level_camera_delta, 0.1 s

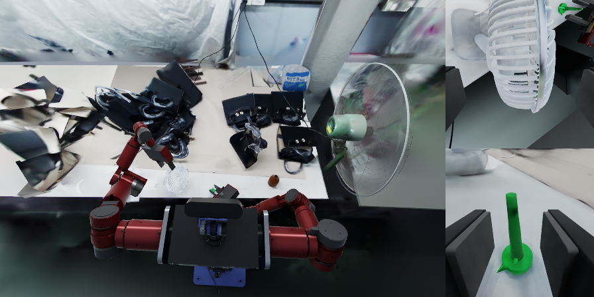R -58 1382 440, -67 42 61, 68 1 74, 32. L -312 1191 516, 33 88 -34, 81 -45 -38, 78. Camera 1424, 0 89 46, 100 0 0

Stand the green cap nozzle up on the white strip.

R496504503500500500492 L500500500500500500499
